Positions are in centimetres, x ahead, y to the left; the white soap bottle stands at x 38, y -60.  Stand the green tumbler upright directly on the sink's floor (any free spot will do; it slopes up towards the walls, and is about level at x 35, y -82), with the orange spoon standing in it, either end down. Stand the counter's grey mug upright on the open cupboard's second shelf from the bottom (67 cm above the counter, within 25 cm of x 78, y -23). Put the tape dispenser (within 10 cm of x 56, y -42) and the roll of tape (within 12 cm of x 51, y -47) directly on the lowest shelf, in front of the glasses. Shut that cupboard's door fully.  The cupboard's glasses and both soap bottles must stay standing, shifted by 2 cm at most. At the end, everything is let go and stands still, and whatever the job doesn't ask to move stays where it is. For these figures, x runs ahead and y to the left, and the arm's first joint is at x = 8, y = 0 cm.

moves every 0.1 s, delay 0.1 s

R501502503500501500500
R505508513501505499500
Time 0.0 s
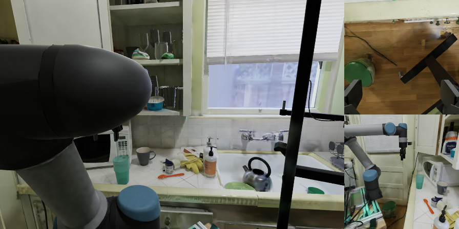C513 R429568423499600499599500484085

R512518527502510498500
R520531543503516496500
R531546557503523494500
R541559568504529493500
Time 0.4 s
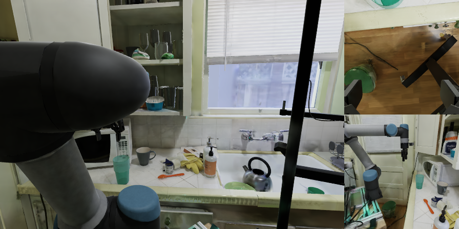C513 R430571429501600501597500478085

R552571575505535492500
R563581576506539491500
R552566557505531493500
R558571552506533492500
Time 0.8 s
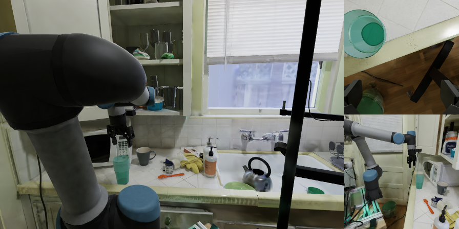C513 R443588449509599505586495449085

R564575546506535492500
R573583543508539491500
R579587536508542491500
R581587527509542491500
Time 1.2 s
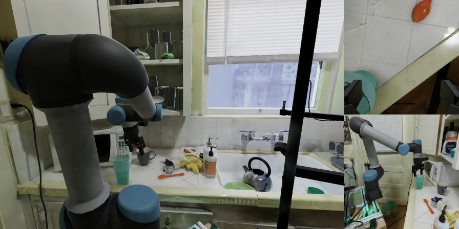C513 R455602461516598508570494429085

R578582516509541491500
R571575507508538491500
R562564500507533492500
R550552495506527494500
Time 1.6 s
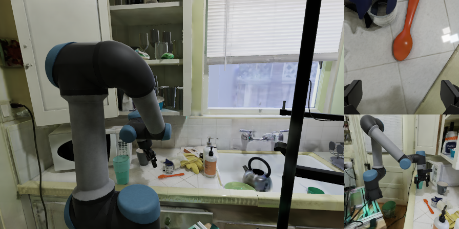C513 R475624468527596509539498408085

R536538493504520496500
R523525493502513497500
R513516494501507498500
R507510495500504499500
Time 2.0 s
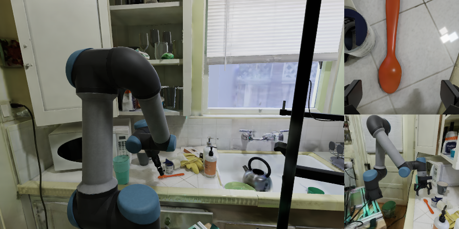C513 R484632468531595508524500403085

R503506496
R502505496
R501504496
R501503496
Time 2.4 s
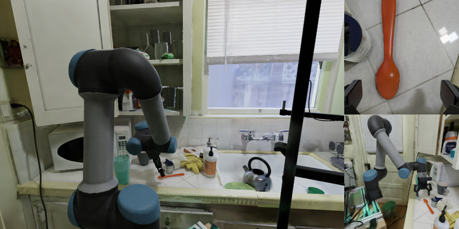C513 R484633468532594508523501403085

R500502497
R500501498
hold
hold
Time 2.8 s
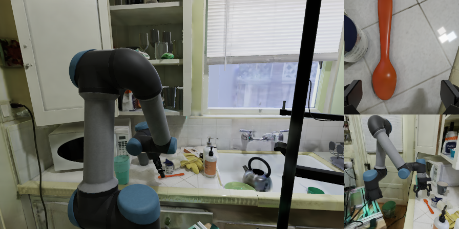C513 R485633467532595507522500402085

hold
hold
R501500502501500496460
R503500503502500492460
R504501504502500488460
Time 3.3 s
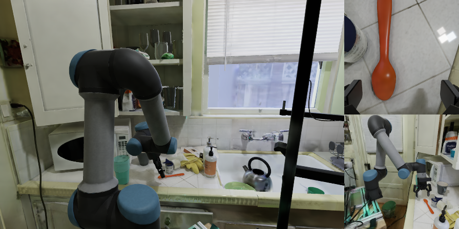C513 R485633467533594507522500402085

R505501505503499485490
R506502506503499484460
R507502507503499483460
R509503508503500483471
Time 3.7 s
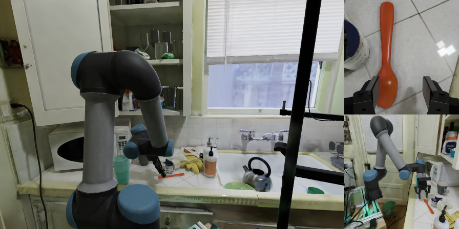C513 R487634468544589510522500403045

R510504509504500483474
R511505511504500483481
R512506512504500483494
R512506513504500483500
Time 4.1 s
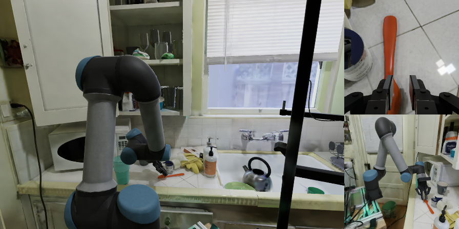C513 R489635469555583512522499402019

R513506513504499483500
R512507513503499487500
R512508513502499491500
R509508511501500495500
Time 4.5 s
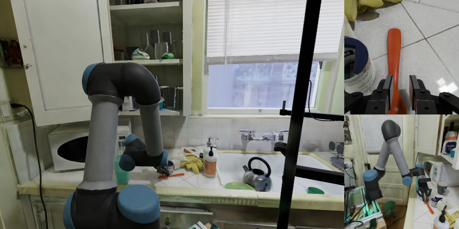C513 R493637472566573515522499403019

R507509509
R505507506
R503506505
R502505503
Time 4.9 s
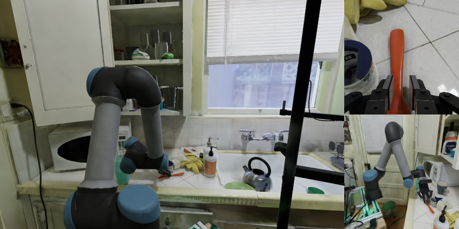C513 R494639474568572515522500402019

R501504502
R501503502
R501503502
R501502502500499500481
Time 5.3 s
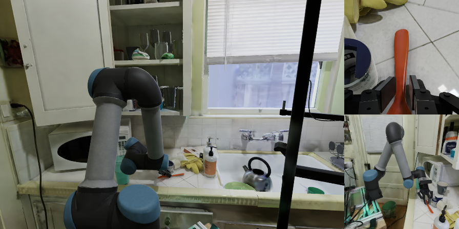C513 R494640474568572515522500402019

R500501502500499500481
R500501502500499500481
hold
R499500501501500500488
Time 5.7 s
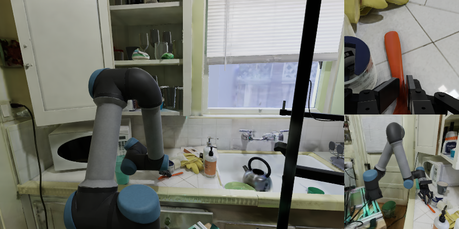C513 R495640474568572515523499403008

hold
hold
hold
hold
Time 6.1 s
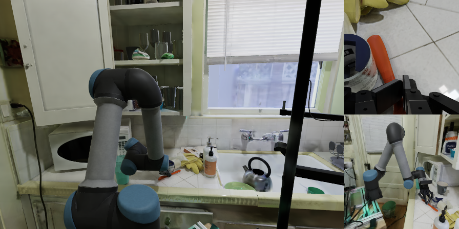C513 R495640475568572516523500403004

hold
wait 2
R486482495500501505496
R472464491500503509496
R455450489500506517496
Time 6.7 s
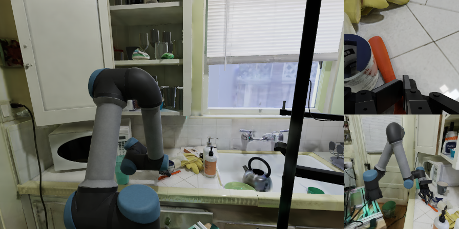C513 R494639475567572516522501402004

R442442487500508523496
R433440488500510528496
R446453490500508522496
R444452491500509524496
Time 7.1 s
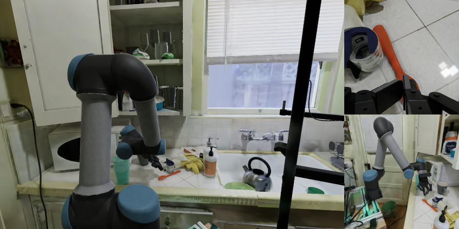C513 R481627472555583512516503401004

R441451493500510525496
R435446495500511527496
R430441496501511530496
R445453497501509523496
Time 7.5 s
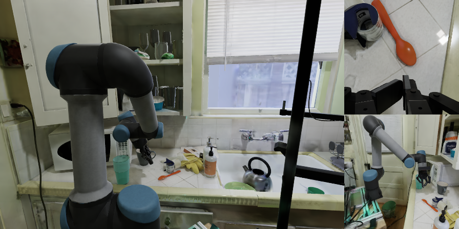C513 R467616470537592507507505400004

R443451498501509524496
R441449499501509525496
R436444500501510528496
R430439500501511530496
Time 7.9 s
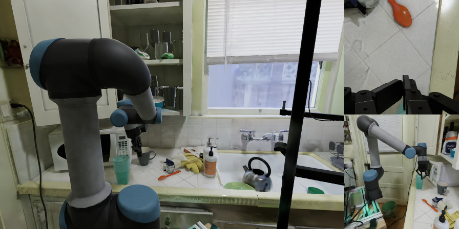C513 R453604469518598505498505400004

R446452500500509524496
R444450500500509524496
R442450499500509525496
R435446498501510528496
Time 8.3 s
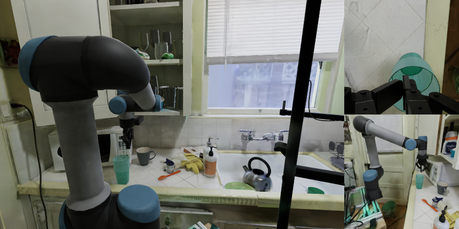C513 R438592468496600504489503401004

R448456498501508522496
R463468498501506516496
R479480498500503509496
R489489499500502505496
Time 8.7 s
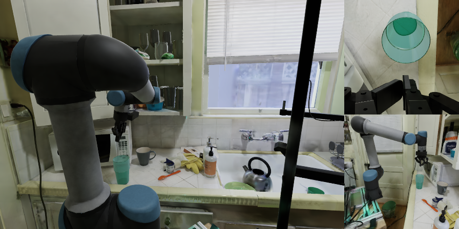C513 R426582467477597505482500402004

R495494499
R498496500
R499497500
hold
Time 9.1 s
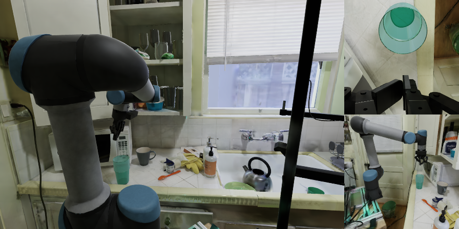C513 R424580467474596505480499402004

hold
hold
hold
hold
R501501500500500499540
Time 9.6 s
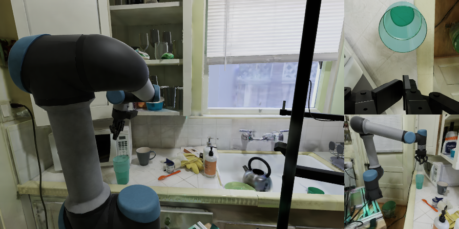C513 R424580467474596505480500402004

R501501500500500499540
R501501500500500499540
R500501500500500500540
R500500500500500500540
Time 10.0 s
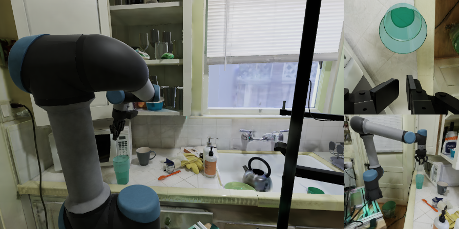C513 R424580467475597505480500402027

R499500500500500500540
R499500500500500500531
R499500500500500500527
R499500500500500500521
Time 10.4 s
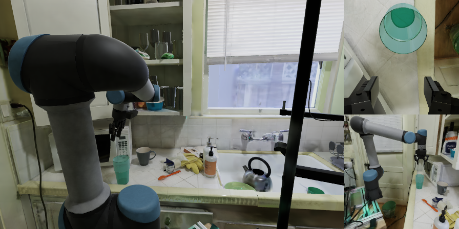C513 R424580467475597505480500402056

R500500500500500500509
hold
hold
hold
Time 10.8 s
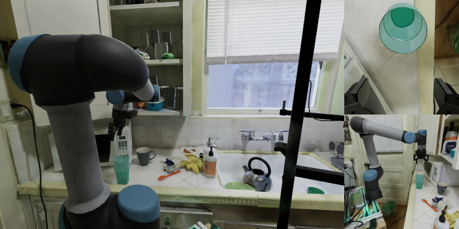C513 R424580467475597505480500402071

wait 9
R502502502501499500500
R506505506502497499500
R514510513504494497500
R523518520506490495500
R534525528508486492500
R544532534510483489500
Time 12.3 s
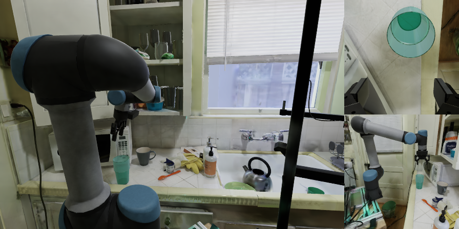C513 R426581470476597507485504401071

R554537539512480487500
R564542542513477484500
R572545543513474482500
R579547542512472479500
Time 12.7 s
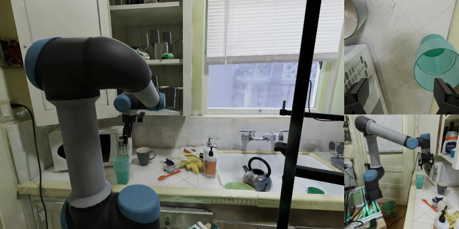C513 R438589480484598514502514401071

R584548539511471477500
R588548535510471475500
R590548530508471474500
R590546524506472474500
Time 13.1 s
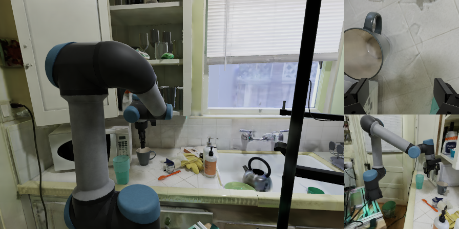C513 R460601492499597524532523408071

R588543517504473473500
R585540511501475474500
R580537506500477475500
R573533502498479477500
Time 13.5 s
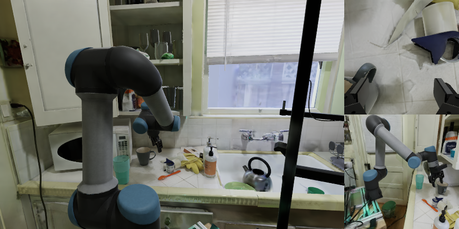C513 R478610497513595529553518417071

R565529498497482479500
R555524496497484482500
R544519495497488485500
R532514495497491489500
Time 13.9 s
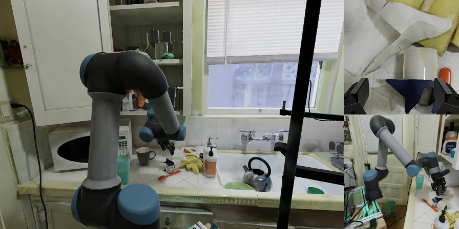C513 R494617498525592532568507427071

R520510496498495493500
R511507496499497496500
R506505497
R503504497
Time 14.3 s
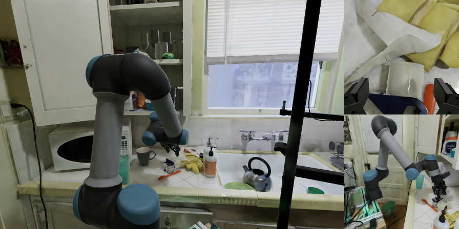C513 R501619498530590532573501431071

R501503497
R500503498
R500502498
R500502499
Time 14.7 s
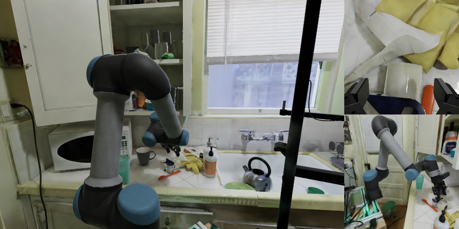C513 R501620498530590532573500432071

R500501499
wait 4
R501505501497501503500
R501511501494502506500
R502517502492503509500
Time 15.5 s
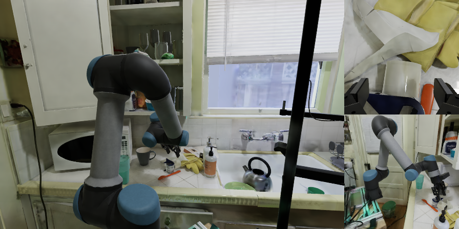C513 R501621497529591531573500431071

R502515502493503508500
R502516503493503509500
R502517503492504509500
R503519503491504510500
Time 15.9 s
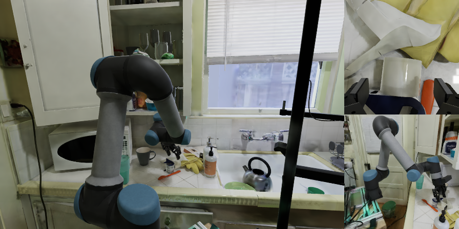C513 R502625497524594524571500430071

R502516503493504508500
R502517503493503508500
R502518503494503507500
R503520504494503507500
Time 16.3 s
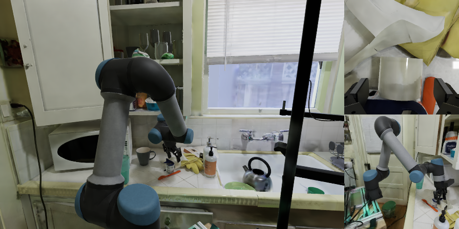C513 R502629497518597517569500428071

R503520504494503507500
R503518504496502506500
R502516504497501504500
R502512503
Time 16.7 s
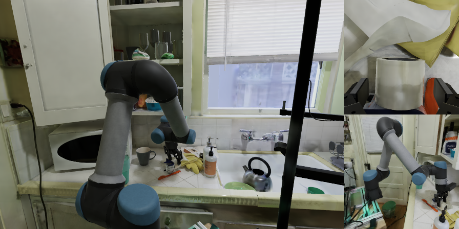C513 R503635498513598511567500426071

R502509503
R501507503
R501504503
R501503503
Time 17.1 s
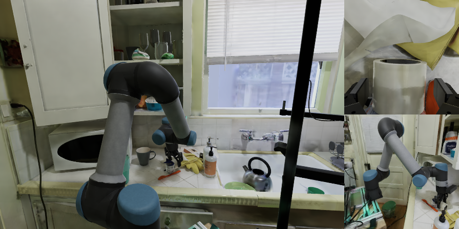C513 R503637498512599510567499426071

R501501503
R501500503501500500460
R501499503501500500460
R501499503501500500460
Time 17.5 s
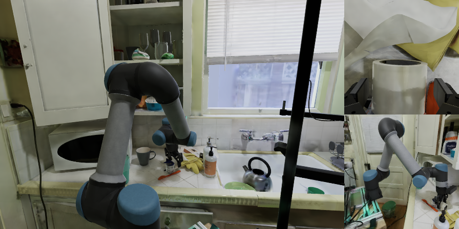C513 R503638498512599510567499426071

R500499503
R500499502501500500460
R500499501500500500460
R500499501500500500460
